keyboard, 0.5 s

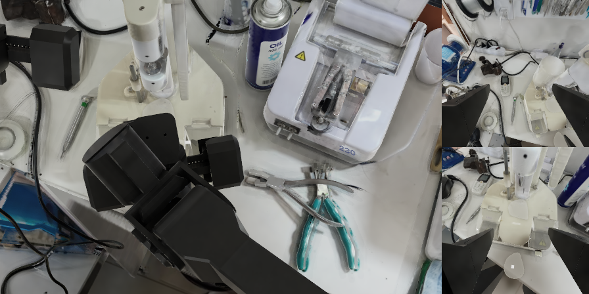R -77 681 267, -13 72 68, 98 0 19, 77. L -227 526 356, 14 63 76, 99 -2 -17, 86. Camera 823, 0 93 37, 100 0 0

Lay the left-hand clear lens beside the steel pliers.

R> a6 f59 s23 k13 e16 j2 x1
